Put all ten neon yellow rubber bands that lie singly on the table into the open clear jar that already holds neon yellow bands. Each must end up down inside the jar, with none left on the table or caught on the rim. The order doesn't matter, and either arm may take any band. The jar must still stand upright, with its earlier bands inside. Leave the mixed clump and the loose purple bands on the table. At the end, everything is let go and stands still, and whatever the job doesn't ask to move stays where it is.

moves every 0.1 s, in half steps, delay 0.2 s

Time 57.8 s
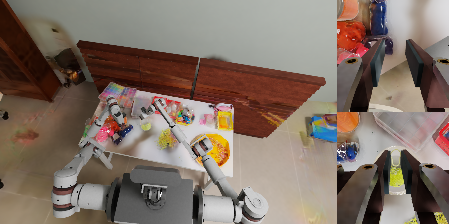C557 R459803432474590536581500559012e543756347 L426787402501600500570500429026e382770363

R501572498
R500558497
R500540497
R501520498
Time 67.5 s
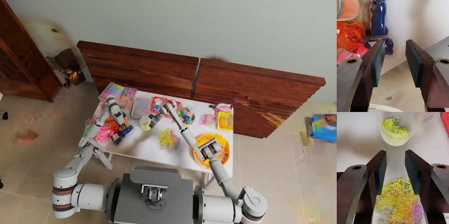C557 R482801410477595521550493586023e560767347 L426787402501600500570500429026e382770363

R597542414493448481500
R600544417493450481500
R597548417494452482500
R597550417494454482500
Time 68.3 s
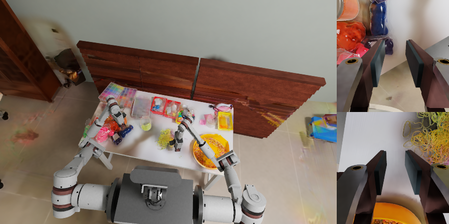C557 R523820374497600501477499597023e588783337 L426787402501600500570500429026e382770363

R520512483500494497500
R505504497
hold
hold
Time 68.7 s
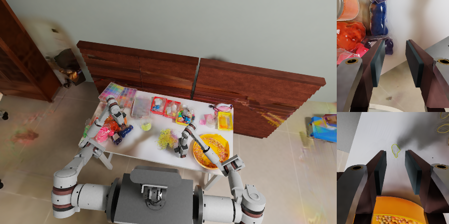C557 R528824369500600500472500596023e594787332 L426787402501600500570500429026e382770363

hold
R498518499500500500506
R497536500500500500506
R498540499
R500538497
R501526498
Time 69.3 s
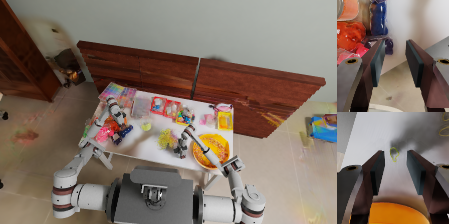C557 R527829369499600501471499596028e595788331 L426787402501600500570500429026e382770363

R501516498
R500508500
hold
hold
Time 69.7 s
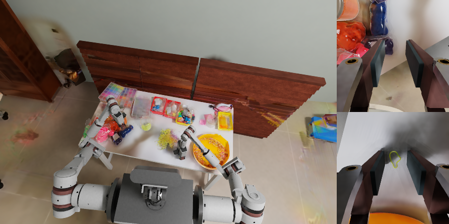C557 R527833369499600500471499596028e596789329 L426787402501600500570500429026e382770363

hold
R500500500500500500471
R500502500500500500471
R502498501500500500482
R501496498500500500487
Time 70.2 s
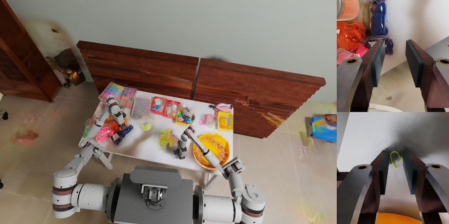C557 R527833369499600500471500596013e595789329 L426787402501600500570500429026e382770363

R500500500500500500488
R500500500500500500488
R488482511500506503490
R476462522502512504490
R446446551505526510490
R419438573505538515490
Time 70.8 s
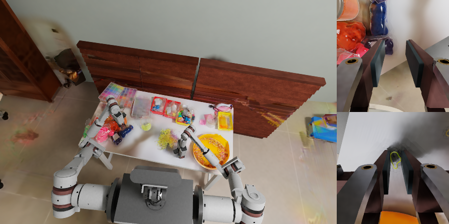C557 R525829371498600501475499597013e592787332 L426787402501600500570500429026e382770363

R407436581506544518490
R405440584507548519490
R402446584506550521490
R402452584506554521490
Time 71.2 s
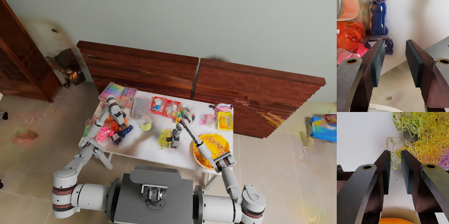C557 R507816388487599508510493599013e578782338 L426787402501600500570500429026e382770363

R402456587507554522490
R402458587507552522490
R400464586507550519490
R398470586506548518490
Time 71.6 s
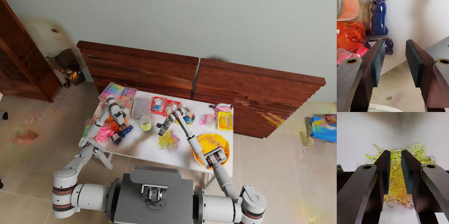C557 R486807409477595521552494585013e561774342 L426787402501600500570500429026e382770363

R402480582504542517490
R408488577504534514490
R435496555503522508490
R457502532502512504490
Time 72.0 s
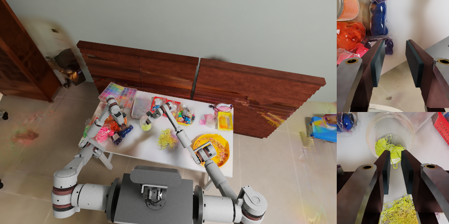C557 R464802429474590535579499562013e546762345 L426787402501600500570500429026e382770363

R479500516
R499498507
hold
hold
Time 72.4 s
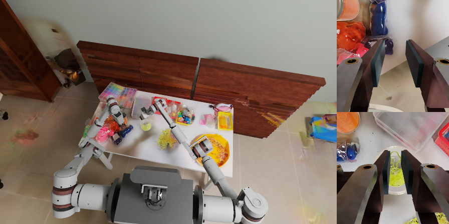C557 R460802432474590536581500559013e543756347 L426787402501600500570500429026e382770363

hold
R500520500
R498540499
R498560496
R500572497
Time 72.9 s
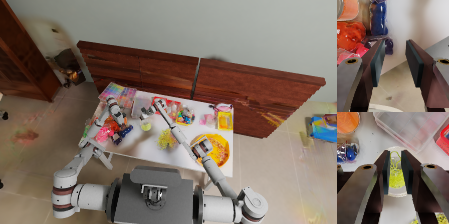C557 R459806432474589536581500558013e543758346 L426787402501600500570500429026e382770363

R503558497
R501540498
R498520499
R500504497
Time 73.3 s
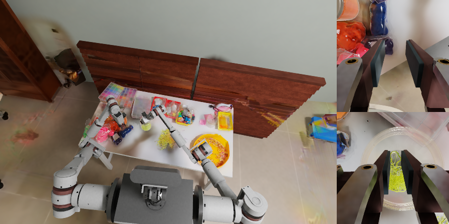C557 R459818432474589536581500558013e543762344 L426787402501600500570500429026e382770363

hold
hold
hold
R500500500500500500514
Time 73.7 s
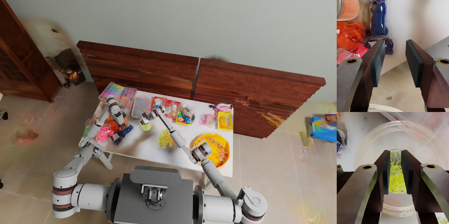C557 R460819432474590536581500558014e543762344 L426787402501600500570500429026e382770363

R500500500500500500512
R500476500500500500510
R500452500
R511420496498500499500
R523398491496502499500
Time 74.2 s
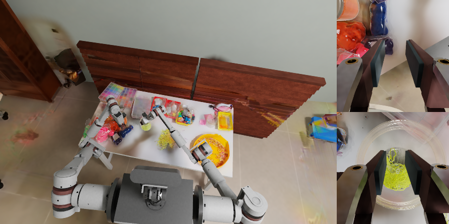C557 R460814432475590536581500558024e544761345 L426787402501600500570500429026e382770363

R562412474493506496500
R597434457488510492500
R612456451485512493500
R619470447485512493500
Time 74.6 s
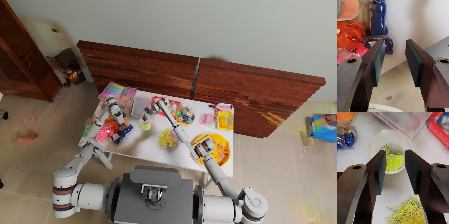C557 R473796425480593530584500555024e549759349 L426787402501600500570500429026e382770363

R620480445484512491500
R620484445484512491500
R622490446484512491500
R620494445484512491500e545526494
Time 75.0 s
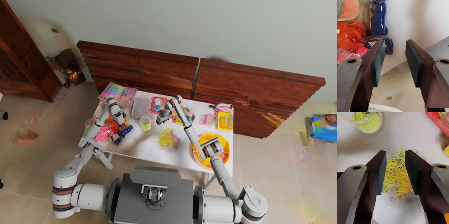C557 R499791412488597519588501547024e561763350 L426787402501600500570500429026e382770363

R623496445484512491500e546528489
R619498444482510493500
R615500448487510494500
R610500452490508494500
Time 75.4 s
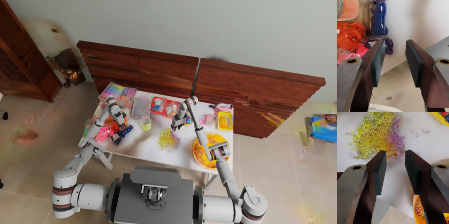C557 R526790399496600506592501539024e572769349 L426787402501600500570500429026e382770363

R580500465493506496500
R552500479497504497500e519516487
R525502490e502510491
R503502497
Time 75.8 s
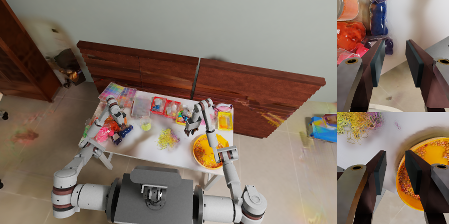C557 R544789391500600501594500535024e581772347 L426787402501600500570500429026e382770363

hold
hold
hold
hold
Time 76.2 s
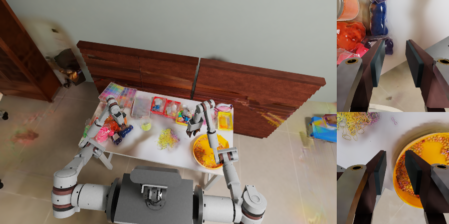C557 R545790391500600500594500535024e582773346 L426787402501600500570500429026e382770363

hold
hold
hold
hold
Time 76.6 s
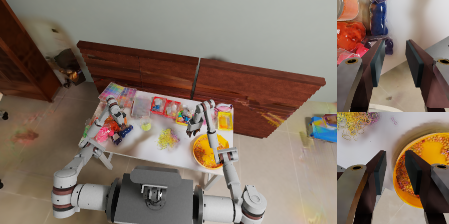C557 R545790391500600500594500535024e582773346 L426787402501600500570500429026e382770363

hold
hold
hold
hold
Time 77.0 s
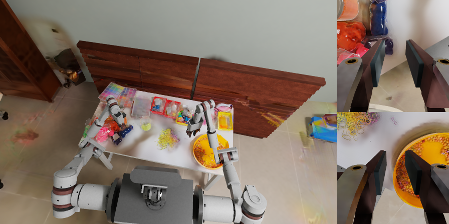C557 R545790391500600500594500535024e582773346 L426787402501600500570500429026e382770363

done
